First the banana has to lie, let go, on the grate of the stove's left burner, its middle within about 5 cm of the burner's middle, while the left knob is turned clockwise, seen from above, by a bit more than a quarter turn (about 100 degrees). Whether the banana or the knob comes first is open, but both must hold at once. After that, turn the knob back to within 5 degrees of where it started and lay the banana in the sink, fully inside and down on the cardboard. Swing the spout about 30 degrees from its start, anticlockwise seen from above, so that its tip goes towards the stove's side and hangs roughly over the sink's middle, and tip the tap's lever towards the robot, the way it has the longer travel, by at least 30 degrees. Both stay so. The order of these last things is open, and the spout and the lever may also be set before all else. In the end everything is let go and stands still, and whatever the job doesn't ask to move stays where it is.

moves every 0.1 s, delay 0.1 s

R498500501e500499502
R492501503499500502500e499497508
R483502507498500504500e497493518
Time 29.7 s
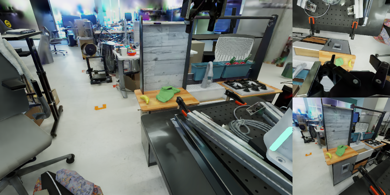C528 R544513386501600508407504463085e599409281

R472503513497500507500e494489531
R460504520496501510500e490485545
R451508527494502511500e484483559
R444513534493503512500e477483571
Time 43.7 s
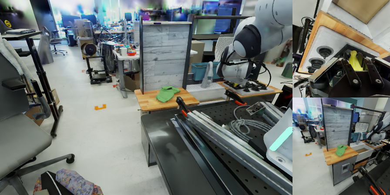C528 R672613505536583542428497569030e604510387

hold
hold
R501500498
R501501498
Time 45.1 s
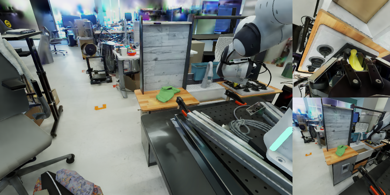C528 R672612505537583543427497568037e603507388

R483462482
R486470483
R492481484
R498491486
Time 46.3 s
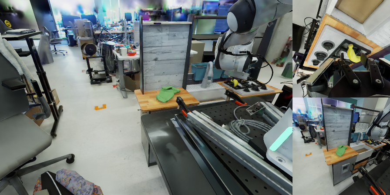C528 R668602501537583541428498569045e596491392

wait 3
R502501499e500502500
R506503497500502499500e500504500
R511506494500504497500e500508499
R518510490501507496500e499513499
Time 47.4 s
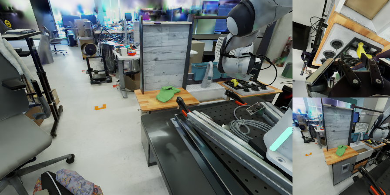C528 R675603496544581538435500576045e595493392

R526515487506511491500e497529496
R524514489506510491500e497528495
R520512491506509492500e498527495
R517511493507507492500e498525495
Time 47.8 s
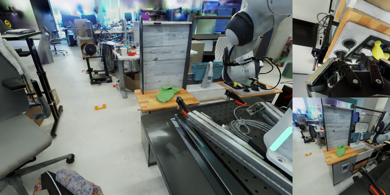C528 R684606491555575535444502583045e595499391

R513510495507506494500e499522495
R509510497506504495500e499519496
R504510498504503496500e500515496
R500509500503501498500e500512497
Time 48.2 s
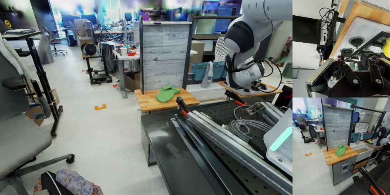C528 R689607489562570535450501586045e594503390

R498508501
R497507502
R498507501
R498507501
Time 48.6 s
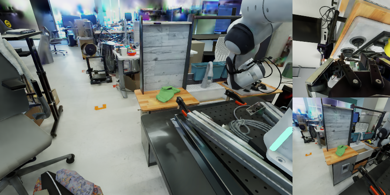C528 R689607489563569536450501587045e594505390

R498507501
R498506501
R499504502
R500502503
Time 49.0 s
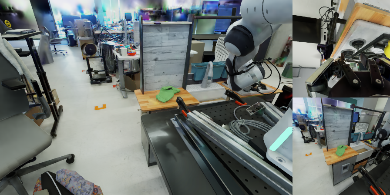C528 R688609489563569536450500587045e594506390

R501500503
R501499502
hold
hold
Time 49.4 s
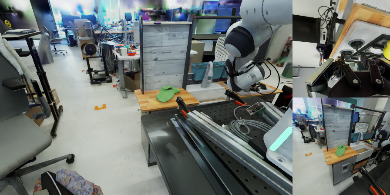C528 R688609489563568537450500586045e594506389

hold
hold
hold
hold
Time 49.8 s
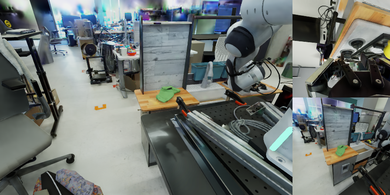C528 R689608489563568537450500587045e594506389

hold
hold
R499501499499500500460
R499501499499500500460
R499501499499500500460
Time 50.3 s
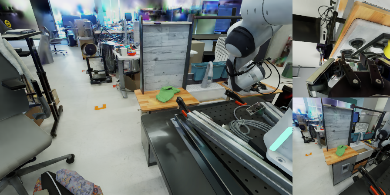C528 R689608489563568537450500586037e594506389

R499501499499500500468
R499501499499500500477
R499500499499500500486
R499500500499500500495
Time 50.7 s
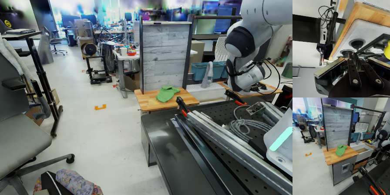C528 R689609489563568537450500587003e594506389

hold
hold
hold
hold
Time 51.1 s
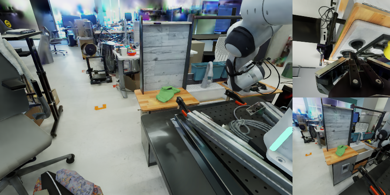C528 R688609489563569536450500587000e594507389

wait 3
R500501499
R501502499
R501504500
R501505500
R501506500
R501508501
R501509501
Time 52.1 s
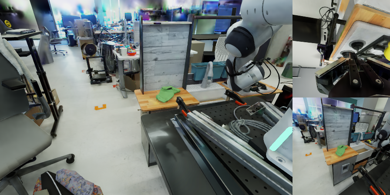C528 R688610489563569536450501587000e594507389

R502509501
R503508502
R504508502
R504506502e510505498
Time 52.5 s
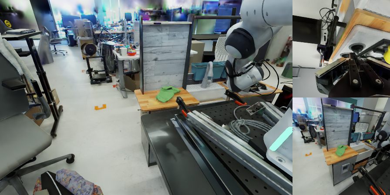C528 R688611489563569535450502586000e594508389

R505504502e509504498
R505503502503501500500
R505501502503501500500
R503501503503501500500
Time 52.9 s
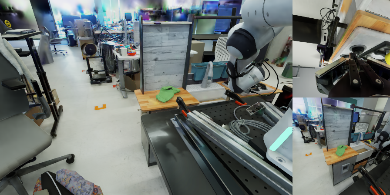C528 R688613489563569535449503586000e596508389

R502501503503501500500
R502501502
R502501502
R502501501
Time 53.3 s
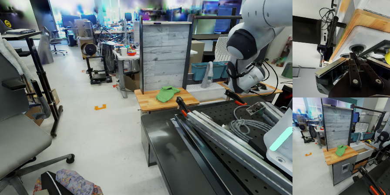C528 R688613489563569535450501587000e596508389

hold
hold
hold
hold
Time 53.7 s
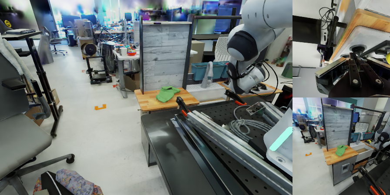C528 R689613489564568536450501587000e596509388

hold
R499499501
R499499501
R498499502
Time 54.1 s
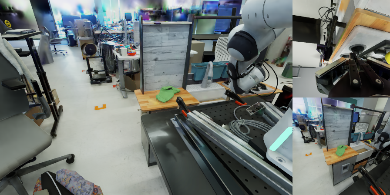C528 R689613490563568536450500587000e596510388

R498499502
R497499502
R497500502
R497500502
R497500501e502495501
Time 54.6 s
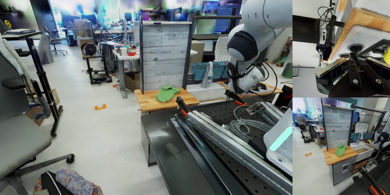C528 R688612491563568537449500586000e597510388

R497501501e502495501
R497501501
R497499501
R498499501
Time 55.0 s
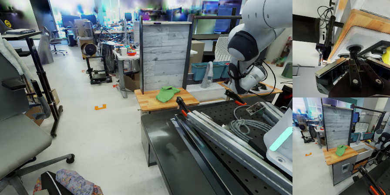C528 R687613491564567537449501586000e597509388

R498499501
hold
hold
hold
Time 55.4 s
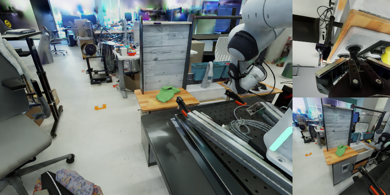C528 R687613491564567538449500586000e597509388

hold
hold
hold
hold
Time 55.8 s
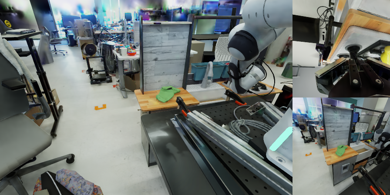C528 R687613492564568537450500586000e597509388

R499501499
R499502499
R499503500
R499502501
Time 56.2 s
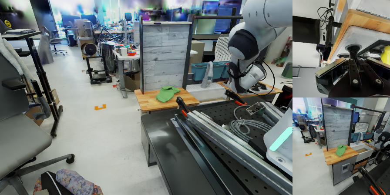C528 R687613492563568536450500587000e597509389

R499502503
R499501504
R499502504
R500502505e508500499
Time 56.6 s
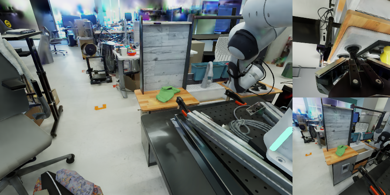C528 R686613492563569536451500587000e597509389

R500502505e509500499
R501502504
R502502503
R501502503
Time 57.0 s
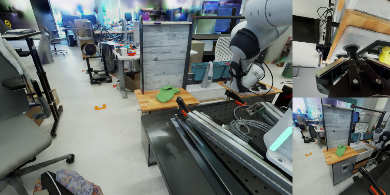C528 R686613493563568536450501586000e599508389

R501502502
R501502502
R500503502
R500503501
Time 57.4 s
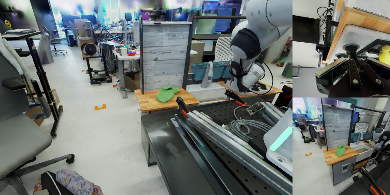C528 R687612494563568536450501587000e600508388

R500503501
R500503500
R500503500
R500503500
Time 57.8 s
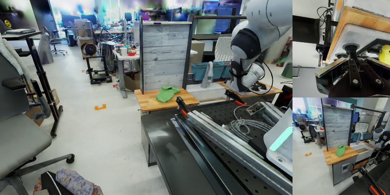C528 R687612494563568536450501587000e600508388

R500503500
R500503500
R500503500
R501502500
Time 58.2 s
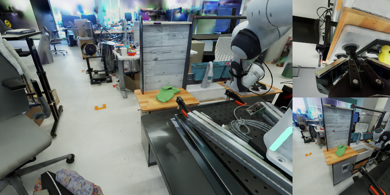C528 R686613494563569536450500587000e600509388

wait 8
R501498499
R500496498
R500494497497496498500
R500492495493492496500
R500491493488486493500
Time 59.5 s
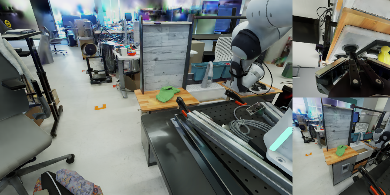C528 R686613494563568536449502586000e600509388

R501490491483482491500
R501488490481479491500
R500487490480478491500
R498486490480477491500
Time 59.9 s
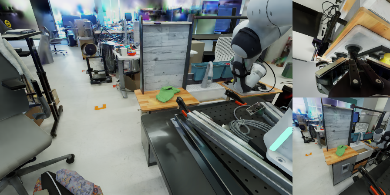C528 R687613492564568536437519575000e601507389

R496486490479477491500
R494489492485483495500e500472506
R492491494490490498500e499476505
R492492496495494501500
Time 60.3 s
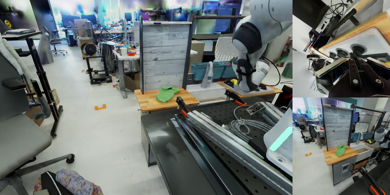C528 R689611491564568536428537559000e601504389

R492492497498497502500
R492493497498498502500
R491494497499498502500
R493495496
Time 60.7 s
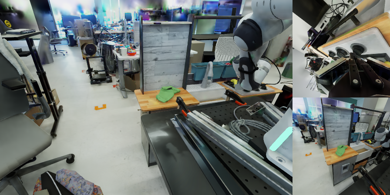C528 R688610491563568537426539555000e602501390

R497497494
R500499493
R501501494
R502501497
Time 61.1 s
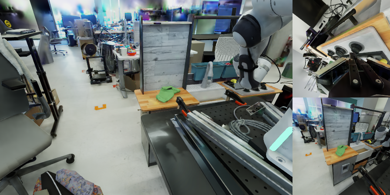C528 R686609490562569537425539553000e601499390

R501501499
hold
R501500502
R501500502
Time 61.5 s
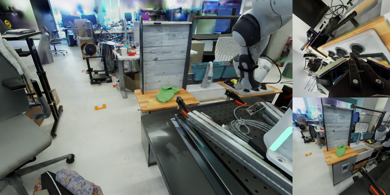C528 R686609489562570536425539553000e601498391

R501500502
R501500502
R501500502
R501500502
R501500502
R501500502
R502502502
R502504502
R503506502
R503508502
R504510502
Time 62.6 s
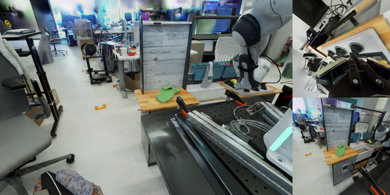C528 R686609490562570537425539553000e601499391

R504512502
R504512502
R504512502
R504510502
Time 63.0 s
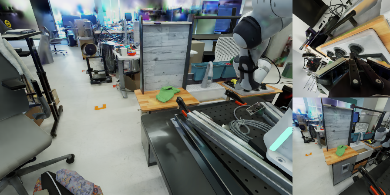C528 R686611490561569537424539553000e602500390

R503508501
R503507501
R503506500e507504498
R503506500
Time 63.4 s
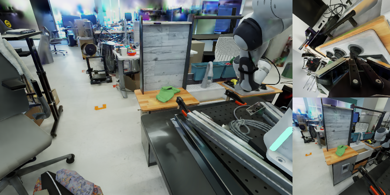C528 R686611491561569538424539552000e603502390

R503506499
R502505500
R500504500
R499502500
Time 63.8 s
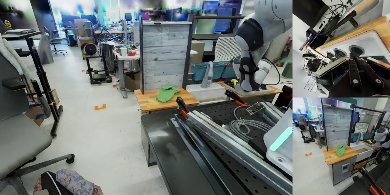C528 R687612491562569537425539553000e604502389

hold
hold
hold
R501499500
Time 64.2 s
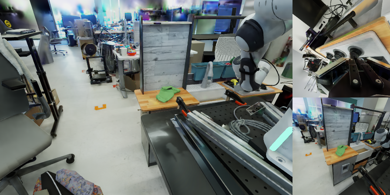C528 R687613491562569537425539553000e604503389

R502500500
R503500501
R503500501
R503500501
R503501502
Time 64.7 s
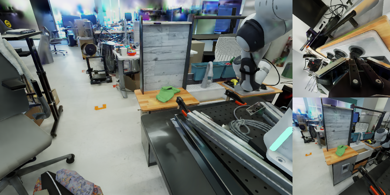C528 R688613491562569536425539554000e605503389

R502501502
R502501502
R503501502e509500498
R503502501e510500498
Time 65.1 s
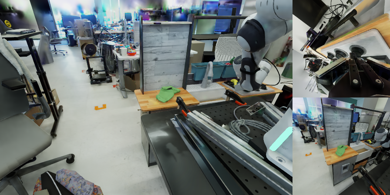C528 R689613491562569536426539554000e606503389

R503502501
R503502501
R502501501
hold
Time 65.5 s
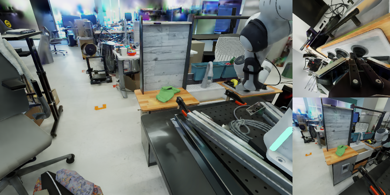C528 R690613492562569537425539554000e609503388

R500500502
R500500502
R501500502
R501501502
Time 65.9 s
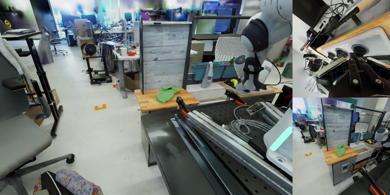C528 R691613492562569537425539554000e610503388

R501501502
R501501502
R500502502
R500502501e507500498
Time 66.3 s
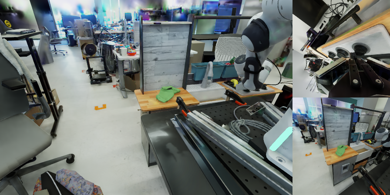C528 R691612493563569537426538555000e611504388

R499503500e506500498
R499502500
R498501500
R497501500
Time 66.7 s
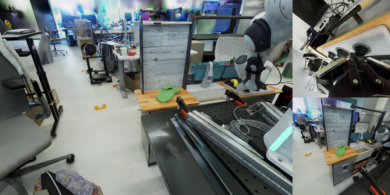C528 R692613493562569537425539554000e612504387

R497501500
R497501500
R497500500
R498500500
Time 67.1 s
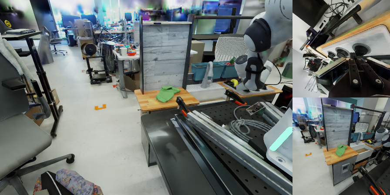C528 R692613493562569537425539554000e612504387

hold
hold
hold
hold
